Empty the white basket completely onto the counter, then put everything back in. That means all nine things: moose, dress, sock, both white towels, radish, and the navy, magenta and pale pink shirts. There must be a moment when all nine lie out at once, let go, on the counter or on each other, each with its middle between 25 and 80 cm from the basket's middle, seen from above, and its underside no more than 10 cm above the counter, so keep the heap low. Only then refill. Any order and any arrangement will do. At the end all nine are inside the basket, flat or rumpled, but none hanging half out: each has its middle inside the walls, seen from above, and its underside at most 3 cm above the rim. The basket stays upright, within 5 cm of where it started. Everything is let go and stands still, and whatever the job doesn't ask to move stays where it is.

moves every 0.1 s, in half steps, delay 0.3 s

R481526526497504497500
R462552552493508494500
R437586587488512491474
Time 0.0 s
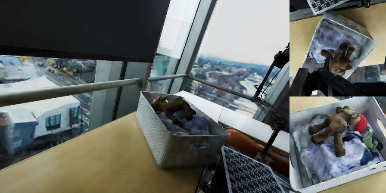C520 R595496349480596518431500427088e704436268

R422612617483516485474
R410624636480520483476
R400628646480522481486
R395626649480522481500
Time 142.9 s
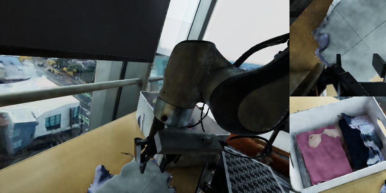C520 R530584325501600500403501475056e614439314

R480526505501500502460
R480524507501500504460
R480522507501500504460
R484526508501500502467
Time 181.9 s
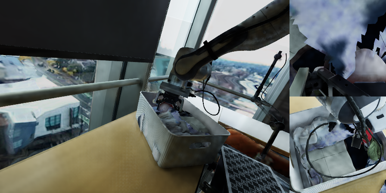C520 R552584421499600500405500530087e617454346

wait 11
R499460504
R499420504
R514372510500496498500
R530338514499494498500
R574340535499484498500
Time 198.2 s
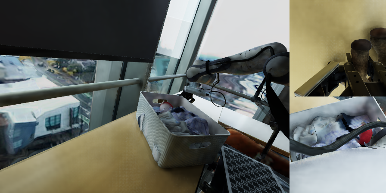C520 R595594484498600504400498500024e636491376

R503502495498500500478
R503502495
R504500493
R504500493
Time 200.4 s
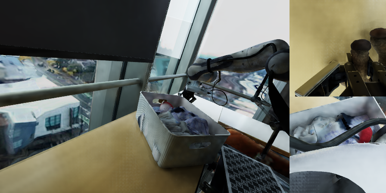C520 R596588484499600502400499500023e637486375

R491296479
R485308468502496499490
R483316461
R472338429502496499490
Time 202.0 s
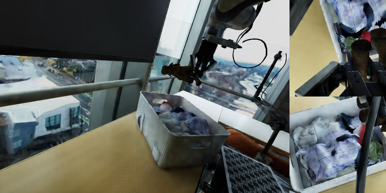C520 R576524423500600495400499492023e643429332

R457564392514504503490
R469594443514504503490
R477612484514504503490
R480606516513504505490
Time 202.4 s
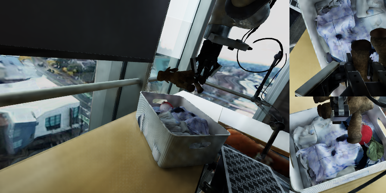C520 R569528396501600494400501490023e647424320

R475596533513504505490
R470574538513504505490
R467556541511504505490
R465528541511504505540
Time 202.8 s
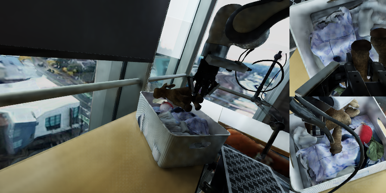C520 R570546387502600495401501490023e646424319

R465506543511504505540
R465494541511504505540
R466490539511504505531
R465488541511504505522
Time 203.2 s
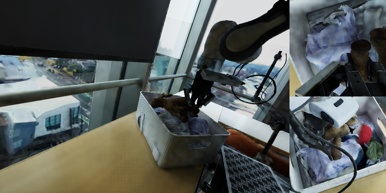C520 R570556387502600495401501490027e643426323

R465488541511504505513
R469490534509504504500
R475496525506502501500
R484500513
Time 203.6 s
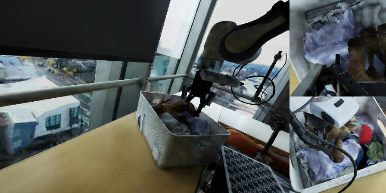C520 R569556388501600497400501491061e642426324

R493502504
R496502499
hold
R501498496
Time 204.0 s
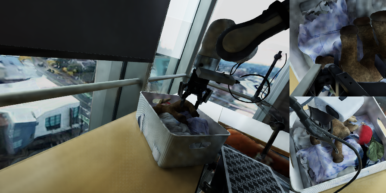C520 R566555392500600500400500492063e641427325

R503498497
R503498497
R503498497
R503498497
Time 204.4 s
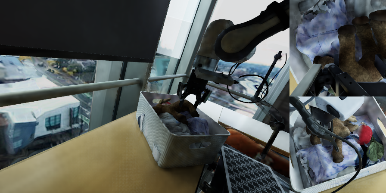C520 R565556392500600500400500492063e641427325

R505498497
R504498499
R504498499
R504498499
R504498499
R504498499
R505498497
R503498497
R503498497
R503498497
R503498497
R503498497
hold
R500466498
R500432498
R499384496500500500526
R498346493500500502526
R496326483500500502523
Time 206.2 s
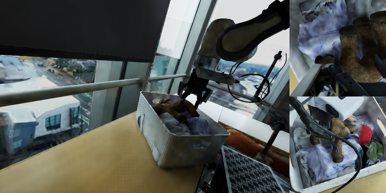C520 R566554391500600500400500492063e642426324

R495324470499500504514
R493350463499500504505
R491376463
R488428474
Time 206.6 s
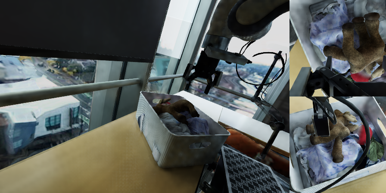C520 R567533390502600501400502492086e649423316

R485468486495502503500
R483494496493502502500
R480506499493502502500
R477508501493502502500
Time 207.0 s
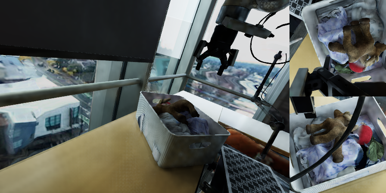C520 R569514386501600503400501491088e656420308

R477506501495500503500
R479506503
R482502506
R488500505
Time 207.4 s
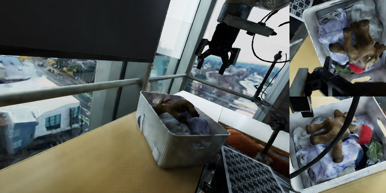C520 R569514385501600502400501492088e657420307

R497498505
R501498504
R506498501
R506498500
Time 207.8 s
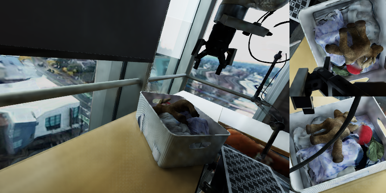C520 R566515385500600501400500492088e655420309

R505498497
R505498497
R505498497
R504498499
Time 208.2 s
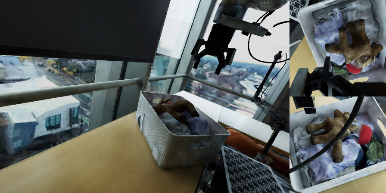C520 R566515386500600501400500492088e655420309

R504498499
R502498499
R502498499
hold
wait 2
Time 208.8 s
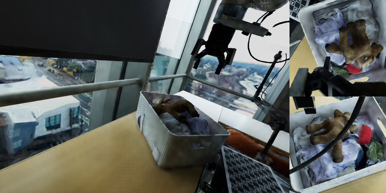C520 R566514386500600501400500492088e655420309

hold
hold
hold
hold
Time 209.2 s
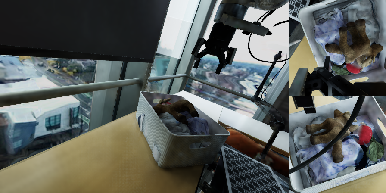C520 R566514385500600501400500491088e655420309

hold
hold
hold
hold
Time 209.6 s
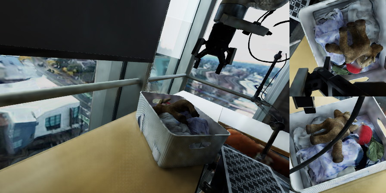C520 R566514385500600501400500491088e655420309

hold
hold
hold
hold
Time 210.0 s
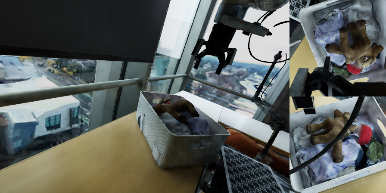C520 R566514385500600501400500491088e655420309

hold
hold
hold
hold
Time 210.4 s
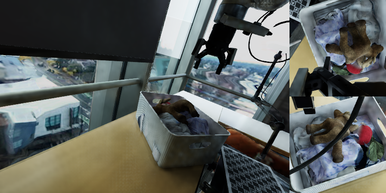C520 R567514385500600501400500491088e655420309

done
